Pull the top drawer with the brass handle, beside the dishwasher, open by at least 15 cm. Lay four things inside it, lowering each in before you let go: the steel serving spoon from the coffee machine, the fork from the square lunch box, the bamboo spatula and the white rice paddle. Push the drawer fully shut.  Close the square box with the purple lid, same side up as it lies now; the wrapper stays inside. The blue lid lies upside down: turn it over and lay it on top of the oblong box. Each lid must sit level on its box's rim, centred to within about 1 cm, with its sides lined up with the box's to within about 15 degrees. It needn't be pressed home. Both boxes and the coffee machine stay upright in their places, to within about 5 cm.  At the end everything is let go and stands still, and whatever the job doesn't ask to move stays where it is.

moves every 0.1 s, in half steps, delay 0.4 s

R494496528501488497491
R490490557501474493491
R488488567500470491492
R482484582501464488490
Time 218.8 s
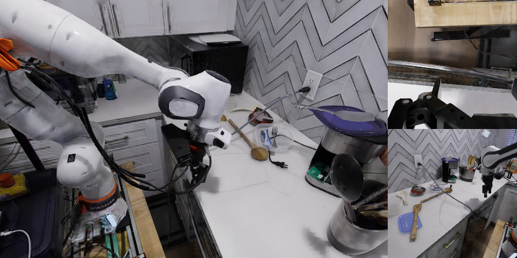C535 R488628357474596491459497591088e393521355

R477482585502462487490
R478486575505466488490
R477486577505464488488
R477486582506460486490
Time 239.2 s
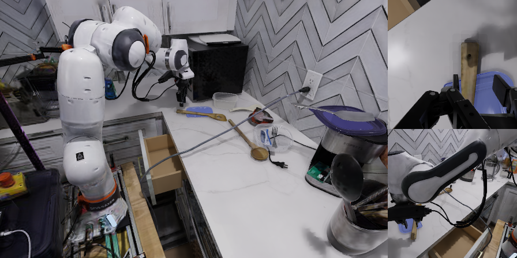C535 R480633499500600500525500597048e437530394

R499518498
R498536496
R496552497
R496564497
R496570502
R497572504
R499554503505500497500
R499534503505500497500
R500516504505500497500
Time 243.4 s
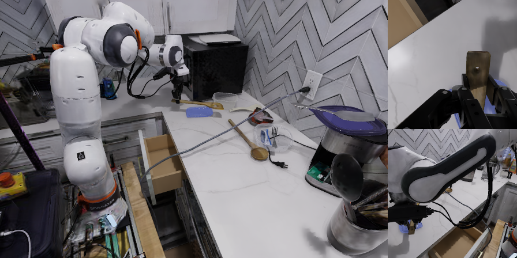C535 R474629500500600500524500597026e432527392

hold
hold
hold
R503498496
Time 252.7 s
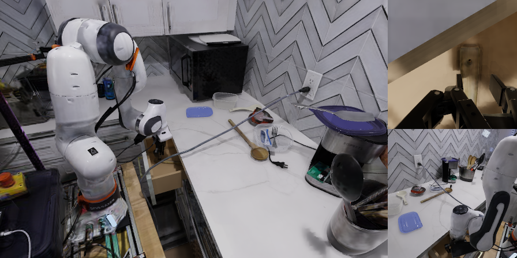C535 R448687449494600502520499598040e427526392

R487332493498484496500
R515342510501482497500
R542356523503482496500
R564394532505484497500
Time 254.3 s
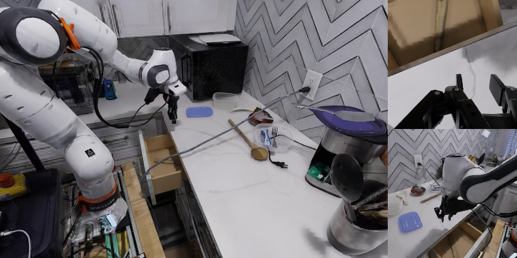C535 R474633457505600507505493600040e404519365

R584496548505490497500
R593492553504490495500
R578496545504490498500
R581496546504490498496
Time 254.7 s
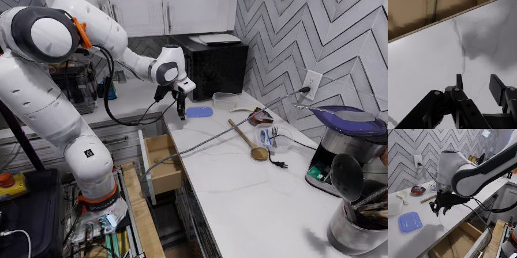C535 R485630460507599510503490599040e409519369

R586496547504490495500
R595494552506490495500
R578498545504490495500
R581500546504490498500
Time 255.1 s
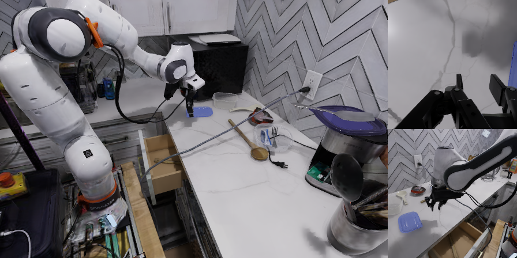C535 R495628464509599512501487599039e414520373

R586498547504490495500
R598496553504490495500
R581500546503490496500
R583502547503490496500
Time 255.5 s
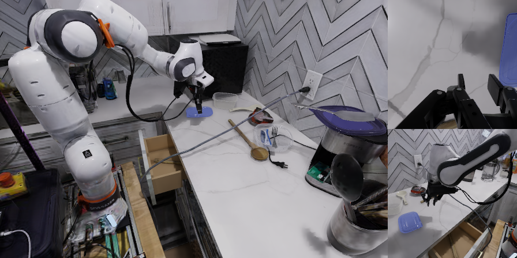C535 R505625468512598515499485599035e419521377

R587502549505490497500
R596500554504490495500
R579504547505492497500
R582510552504492498500
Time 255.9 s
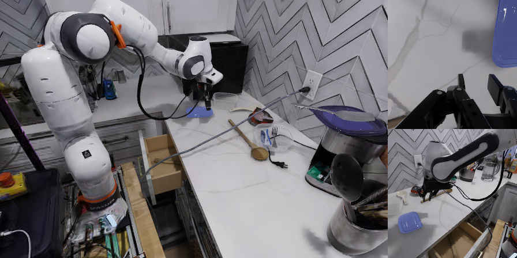C535 R517623472514597518496482598035e426523381

R583514556504492498500
R593514562504490498500
R577516552504492500500
R581524555503492501500
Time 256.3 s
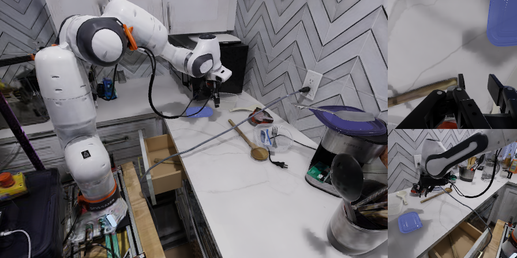C535 R527621475517596520494481598035e432525384

R582530557503492501500
R588532564503492501500
R570532556502492504500
R571538558500494504500
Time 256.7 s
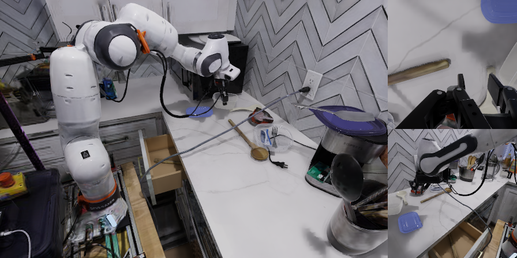C535 R540620480519595523492479597035e440529389

R574544558498494505500
R576544564498494505500
R566542556498494505500
R560544554498494505500
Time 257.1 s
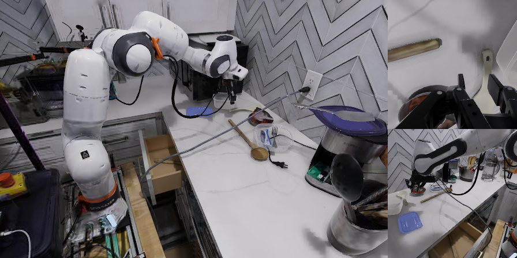C535 R550622486521595524490477597035e448535394

R553542549497494504500
R546538544497494504500
R541536539497494504500
R532534535497494504500
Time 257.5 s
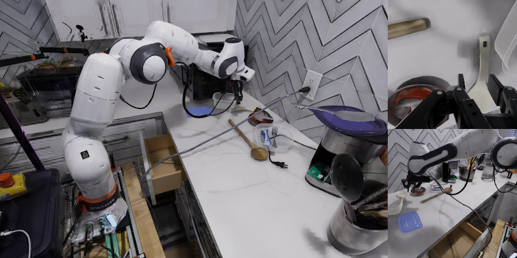C535 R559625491520595525491477597035e455543399

R527532531497494504500
R521532527497494504500
R518530526497492504500
R516530526497492504500
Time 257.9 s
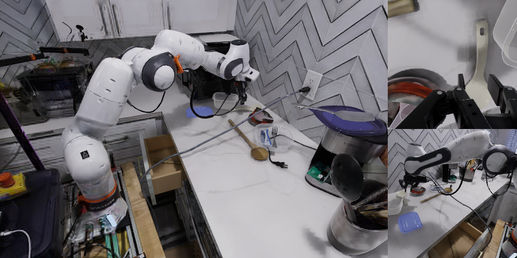C535 R566628495520595525491476597035e460550403

R515530524497494504500
R511530521497494504500
R505528518496494505500
R501526515495494503500
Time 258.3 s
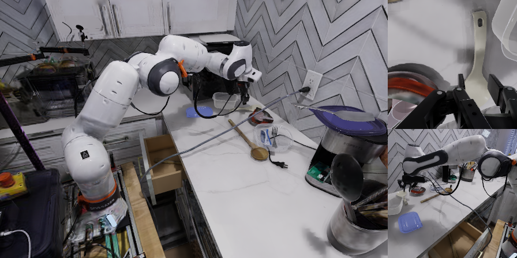C535 R569629497520595526490476597035e463554405

R498524514495494503500
R496524514496494502500
R495524512496494502500
R497522511496494502500
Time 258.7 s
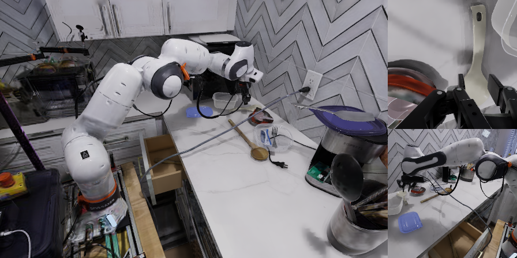C535 R570629498520595526490476597035e464557406

R497516508
R500508504
hold
R502496499
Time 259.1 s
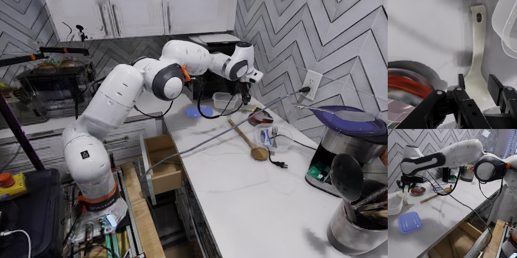C535 R570631499519595525489477597035e465558407

R499496498
R499496498
hold
hold
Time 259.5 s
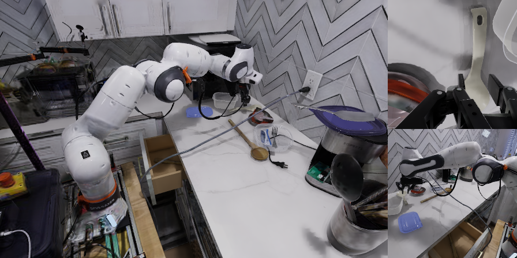C535 R570633500518595524488478597035e465560408

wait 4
R501526511505496506500
R505550522512492510500
R508566532514490509500
R514570536514492509500
R520564537514496504500
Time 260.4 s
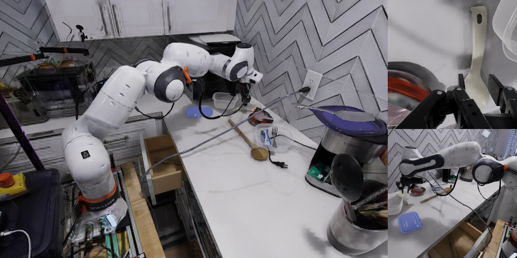C535 R570632500518595524487478597035e466561408

R520554539512498501500
R519534531511498499500
R516530521507500501500
R516514517508500498500
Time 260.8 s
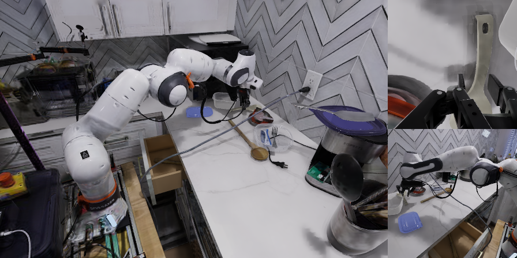C535 R570642502512596527485475596035e468566409

R513506516506500499500
R509506513506500499465
R507506514506500499465
R506506511506500499468
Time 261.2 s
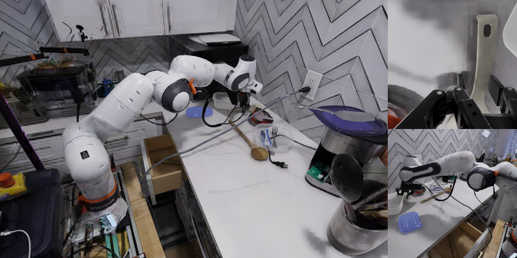C535 R571646505512595529484473595036e470571410

R506504508504500500478
R505504504503500501483
R503504501503500501483
R500504500500500500483
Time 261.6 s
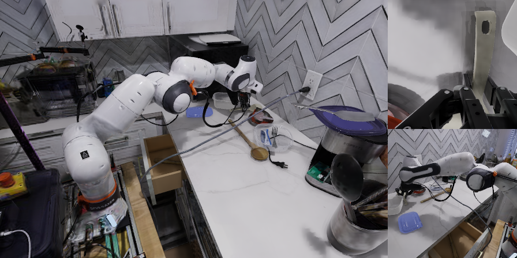C535 R571646506512595530484472595017e470572410

R499504498
R499504498
R499504498
R499504498
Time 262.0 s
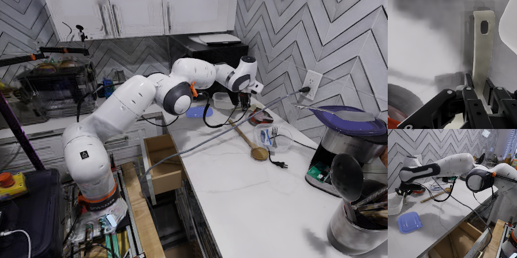C535 R572646507512594532484470594017e471573410

R497486486
R495468473
R487436462
R478406453
R464374449
R451358449
R449390455
R453430462497500506490
R461466469497500506490
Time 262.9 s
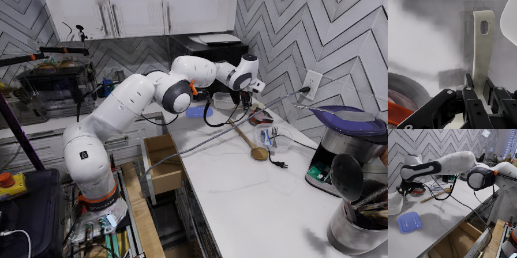C535 R573639504513594532484470594017e470568408

R469486476497500506490
R474490480
R477484483
R480480483
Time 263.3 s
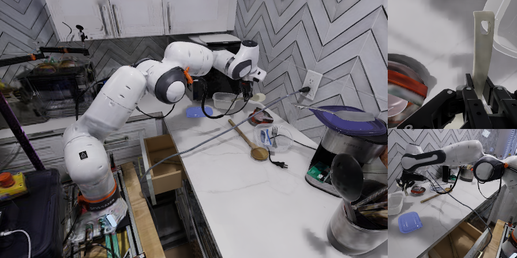C535 R571627501514593533483470594017e467559405

R484482486
R488490490
R493498495
R498506501
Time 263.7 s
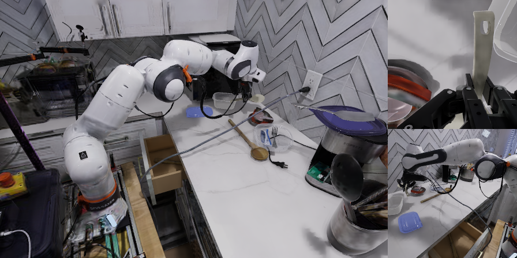C535 R569627499513594532484470594017e465557404

R504508503
R506506503
R507502505
R507500505
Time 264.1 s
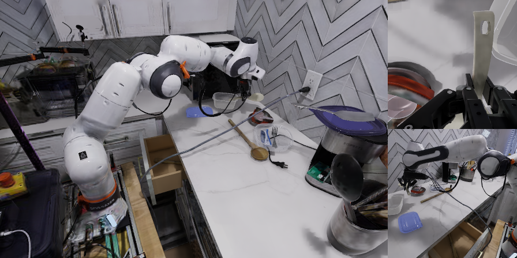C535 R567625498512594531484471594017e464554403

R507500505
R507500505
R507500505
R507500505
R479498495497506499490
R452496482496512500490
R423494470491518500490
R427490468493518499490
R416486456490520498490
R409484444487522498490
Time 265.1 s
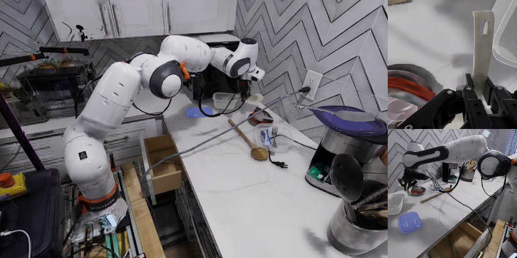C535 R566626497511595531485471595017e463552402

R402488434485526497490
R419490441486522496490
R415490441486522496490
R412490440487524498490
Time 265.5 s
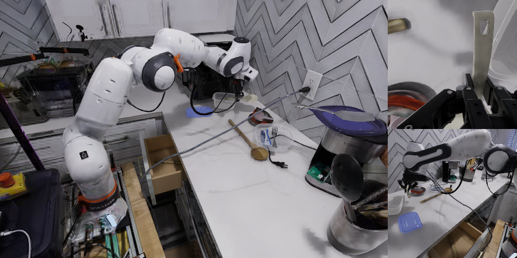C535 R557625497511595529490472596017e458547401

R406490437487526498490
R424490445491520496490
R421488444490520494490
R417488442490522494490
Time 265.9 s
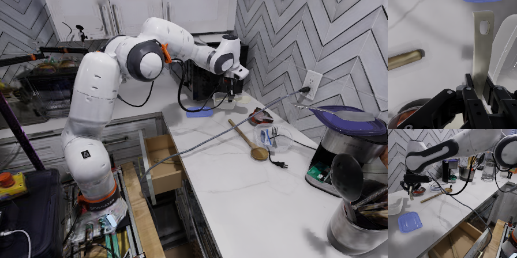C535 R546624492512597522499478597017e450539398

R407490438488524495490
R423490448491520496490
R419490445491522496490
R417490442491524496490
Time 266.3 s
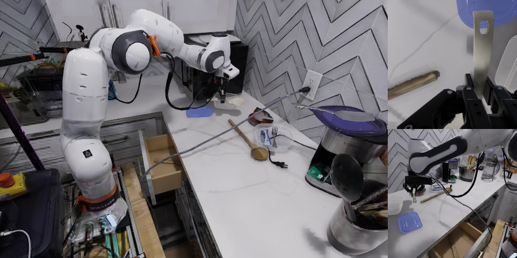C535 R534623487512598516508483598017e441532394

R407492436489526497490
R423492443490520498490
R418494443490522498490
R413496442490526498490
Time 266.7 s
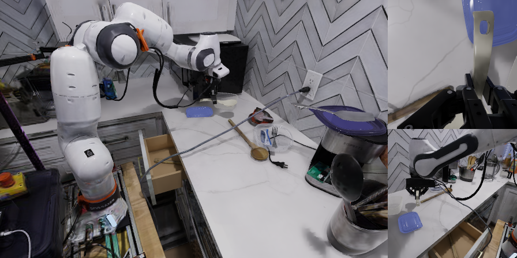C535 R523622483513598511516486598017e434527390

R403498440490528498490
R420498447492522497490
R418498446492524497490
R414502444492528497490
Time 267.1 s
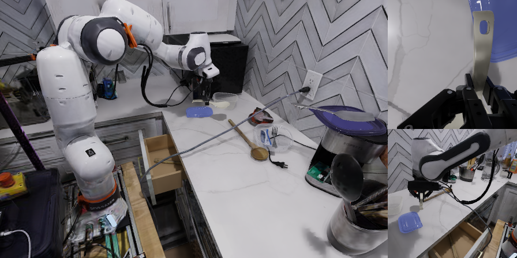C535 R513621479513599507524490597017e429524386

R406506441492532497490
R424504450494526497490
R421506449494526497490
R419508445496530497490
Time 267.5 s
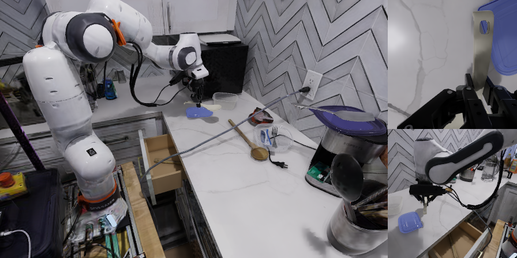C535 R502622474512599503534493594017e423522381

R409512444495532498490
R425508451496526497490
R420510451497528499490
R418514451499532498490
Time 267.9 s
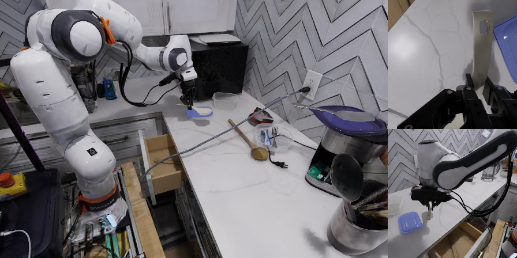C535 R490624470511599499546496589017e417520377

R408520449500536500490
R423514457500530500490
R420514456500530500490
R418516455500534500490
